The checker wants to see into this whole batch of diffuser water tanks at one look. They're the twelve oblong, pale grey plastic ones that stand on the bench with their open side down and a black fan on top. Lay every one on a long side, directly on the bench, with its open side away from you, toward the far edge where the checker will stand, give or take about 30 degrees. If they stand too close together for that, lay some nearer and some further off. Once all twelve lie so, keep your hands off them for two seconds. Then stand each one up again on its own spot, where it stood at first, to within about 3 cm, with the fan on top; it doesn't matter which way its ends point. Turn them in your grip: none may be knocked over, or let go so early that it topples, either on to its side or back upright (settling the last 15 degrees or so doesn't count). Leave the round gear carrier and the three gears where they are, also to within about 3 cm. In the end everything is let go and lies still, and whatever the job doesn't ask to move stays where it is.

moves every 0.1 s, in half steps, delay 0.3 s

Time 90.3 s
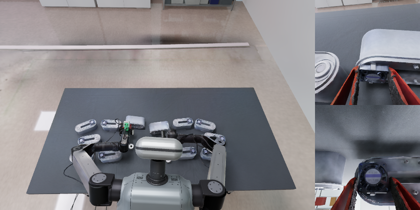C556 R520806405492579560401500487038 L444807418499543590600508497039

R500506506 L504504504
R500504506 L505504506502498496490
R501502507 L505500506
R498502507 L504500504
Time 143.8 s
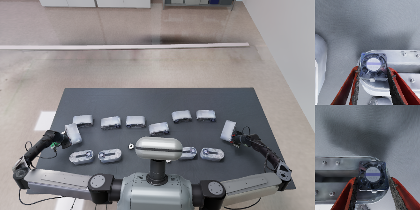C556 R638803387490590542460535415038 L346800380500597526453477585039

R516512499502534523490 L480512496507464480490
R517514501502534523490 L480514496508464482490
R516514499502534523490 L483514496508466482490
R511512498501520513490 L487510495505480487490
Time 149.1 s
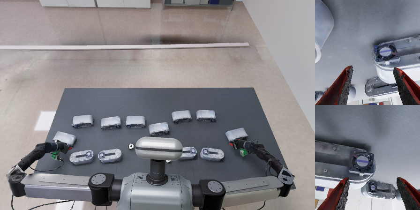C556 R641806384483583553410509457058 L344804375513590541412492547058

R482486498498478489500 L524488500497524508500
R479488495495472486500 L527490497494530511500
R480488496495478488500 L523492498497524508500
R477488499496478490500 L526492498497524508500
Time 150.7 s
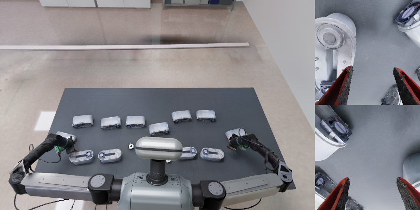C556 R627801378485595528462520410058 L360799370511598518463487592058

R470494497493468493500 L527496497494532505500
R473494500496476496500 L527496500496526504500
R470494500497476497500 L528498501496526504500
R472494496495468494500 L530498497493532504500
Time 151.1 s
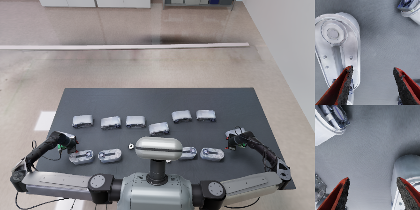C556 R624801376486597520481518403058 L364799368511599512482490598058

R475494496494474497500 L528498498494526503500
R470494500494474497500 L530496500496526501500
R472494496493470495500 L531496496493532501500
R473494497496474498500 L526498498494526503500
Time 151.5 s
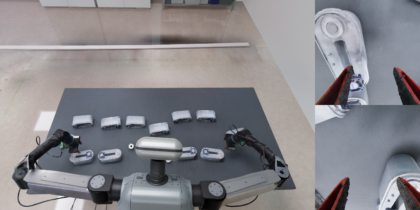C556 R619800375486598514500514401058 L369798367510599506501494600058

R472494499496474498500 L530498500496526501500
R472494496493470498500 L531498496493532501500
R473496497494474500500 L527498497494526500500
R472496499494474500500 L530498500494526500500
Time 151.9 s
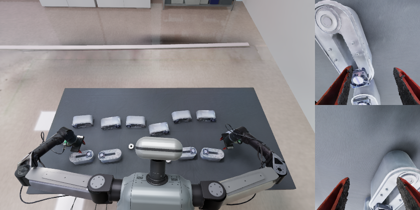C556 R615800374487599508518510402058 L373798366509600500518498598058

R473496495493470498500 L531498496492532500500
R475494499496476498500 L528498498493526498500
R473494500494474500500 L531500499494526497500
R472496496493466501500 L531500496493532498500
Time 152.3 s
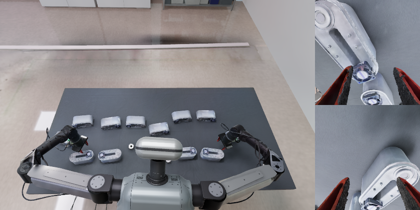C556 R611799372487599500537505407058 L377798365507600494537503593058

R475496499496474501500 L527500497493526498500
R475496499496476501500 L531498499493526495500
R473496495493470501500 L530498494493530495500
R476496498493476501500 L524498497494524497500
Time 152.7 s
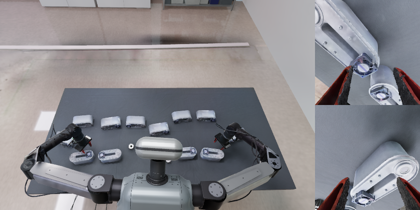C556 R607799371488599493555501416058 L382798364507599488553507584058

R473498497494474503500 L529500496493526495500
R475496496493468504500 L531500496492532497500
R478496496494476503500 L527500497494526497500
R476498500494478503500 L530500497493526495500
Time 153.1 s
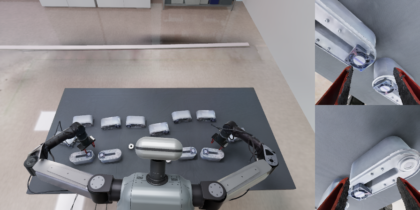C556 R603799370489598487569498427058 L386798363506598482567509573058

R476498498493472504500 L527498494492528494500
R476498498493474504500 L524498497493524495500
R476498498494478505500 L526500498493522495500
R479498498494478505500 L524500497493522495500
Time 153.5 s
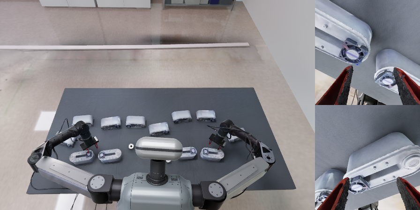C556 R599798368489597480581497441058 L391798362505597476580510559058

R482498498496480504500 L524500497495522494500
R483498496496482504500 L520500498495520494500
R483498496496484504500 L516500496496516496500
R486500497494486503500 L514502498494514497500
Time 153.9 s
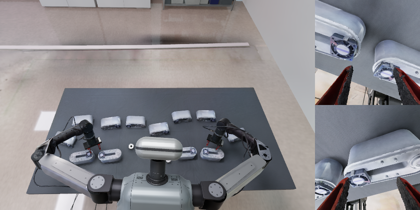C556 R595798367490596474589497455058 L395798361504596471588510546058

R487500498496486501500 L513500496494514497500
R487500498497488503500 L514502498496514496500
R487500498497488503500 L514500498496512496500
R492500497497490503500 L511500498497510497500
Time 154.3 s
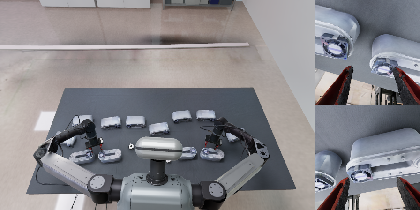C556 R593798367491595470594498465058 L398797361504595468593508536058

R493500498497492503500 L509500498499508499500
R493500498497492503500 L507500499497508497500
R493500498497492503500 L507500499497510497500
R492500497497492503500 L510500499496510498500
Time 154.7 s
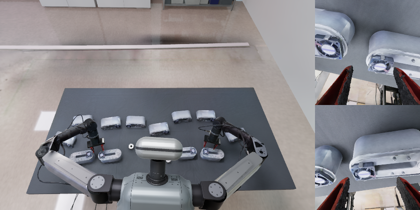C556 R591798366491594468596500472058 L400797360504594466595507529058

R492502497496492501500 L510500496496510498500
R492502497496492501500 L511500498497508497500
R490502495497492503500 L509500498497508497500
R490502495497492503500 L509500498497510497500
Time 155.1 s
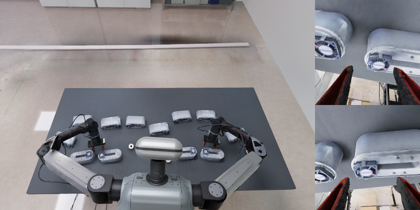C556 R590798366491594466597501477058 L401797360503593464597506523058

R493504495497492503500 L509502498497510497500
R493504495497490503500 L509502498497510497500
R493502495496492501500 L507500496497506497500
R496502496 L504500499
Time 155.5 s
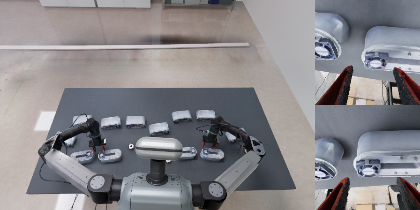C556 R589798366491593464598503482058 L403797360503593463598504518058

R497502497
R500502497
hold
hold
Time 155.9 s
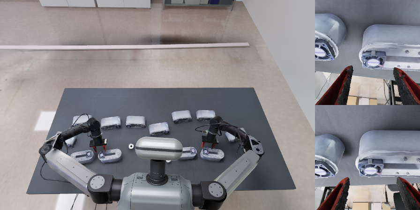C556 R588798366492592462599503486058 L404797360503592461599503515058

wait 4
R497506500 L500506497
R496512498 L500512497
R496516498 L500514497
R499514499 L500512497
R499514501 L500512500
R499512501 L500512500
R499510501 L499510501
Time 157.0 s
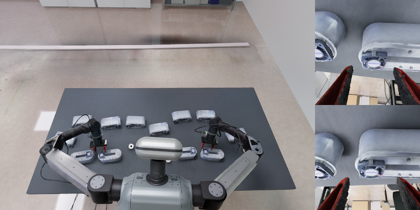C556 R588799364492592461599503487058 L404799358503592460599503514058

R499508501 L500508503
R499508501 L500508503
R499510501503500500500 L501508501
R499510501 L500508503
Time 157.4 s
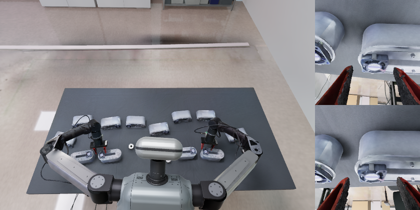C556 R587801364492592461599503487058 L404801358503592460599503514058

R500508500 L500508503
R500508500 L500510503
R499508501 L500510500
R499510501 L500508500
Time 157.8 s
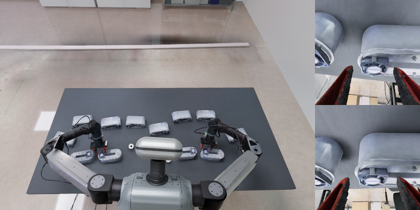C556 R587803364492592461599503487058 L404802358503592460599503514058

R500510503 L500508503501498501500
R500510503 L500508503
R499508501 L500508503
R499504501 L500506503
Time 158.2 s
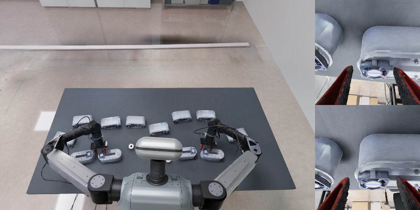C556 R587804364492592461599503487058 L404803358503592460599503514058

L500502503
hold
hold
R501502501501500501460 L500500503500500500460
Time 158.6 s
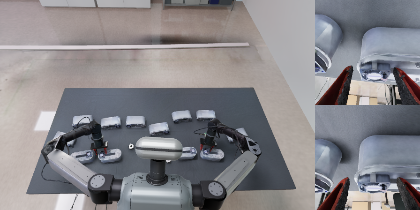C556 R587805364492592461599503487058 L404804358503592460599503514058

R500500503501500501460 L500500503500500500460
R500500500500502500460 L501500501500500500460
R500500500500502500463 L499500501500500500462
R500500500500500500463 L499500501500500500462
R500500500500500500463 L499500501500500500462
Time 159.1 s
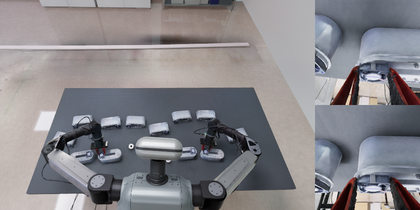C556 R587805364492592462599503487038 L404804358503592460599503515039

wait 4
R500480500503500500490 L500480500504500502490
R500458500 L500460500507500502490
R500448497516498499490 L503458497518502499490
R507448499528500498490 L497466494527502497490
R510464493530500500490 L496480490530502497490
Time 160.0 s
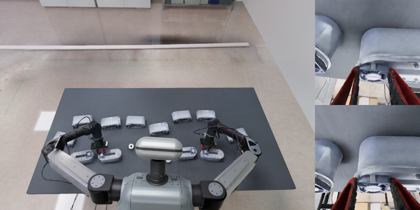C556 R586804364492592462599504487038 L404803358503592461599503514039

R516476494528500498490 L495486491530502500490
R513484491530500497490 L499492490533504500490
R510488491531498499490 L501494489534504499490
R509492486534498499490 L499498484534502499490
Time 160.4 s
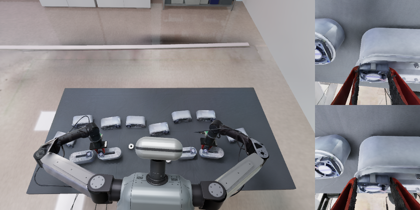C556 R585798364491597477599506489038 L404798358502597478599500513039

R512496484538500497490 L497500481535502500490
R511502476538500497490 L498502483535504500490
R512504475538500497490 L498504480535504500490
R511508474537500496490 L498508480535502500490
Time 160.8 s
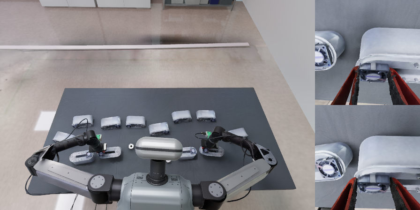C556 R585796364492600502599508492038 L405797359502600504599497510039

R511512474537500496490 L501510477535504500490
R508516473537500496490 L501510477534504502490
R508518471536500495490 L501512475534504502490
R507522466534498493490 L502514476534504502490
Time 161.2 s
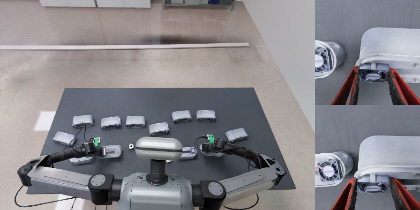C556 R585796363493595532599509496038 L404798358502595532600495507039

R506526465534498493490 L503518473532504503490
R504530463533500494490 L504520475532504503490
R500534462531500496490 L507522475532504503490
R499536463531500496490 L505524476531504504490
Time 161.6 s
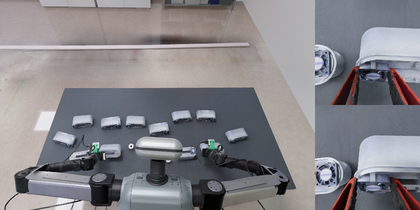C556 R586797362495581559600507499038 L404800357501582557600495505039

R499538466529500496490 L507528478528504501490
R500536470517500495490 L507522480517502501490
R495532474513500496490 L505520485514502501490
R498524486516500496490 L505516493520500501490
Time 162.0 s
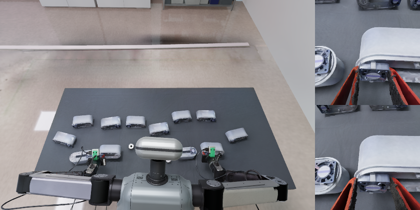C556 R586800359496562579600505501038 L404802355501565576600497501039

R498524489516500496490 L503518492518500502490
R498520489514502498490 L506518489513500499490
R498518491510502499490 L506514492510500499490
R496516493508502500490 L503512494508500500490
